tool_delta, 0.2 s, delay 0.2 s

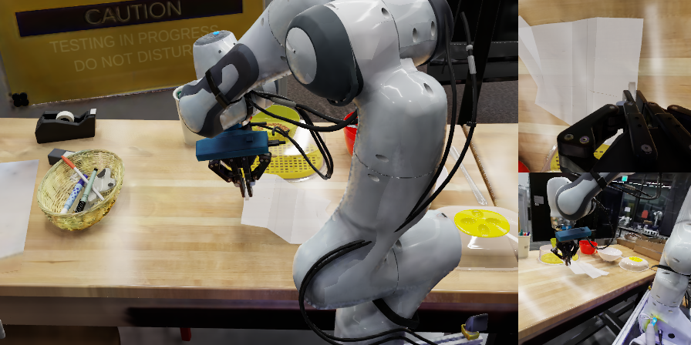R -27 857 1123, 17 99 -1, -98 17 7, 8. Camera 917, 0 59 81, 100 0 0

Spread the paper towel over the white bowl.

R503418418520500500492
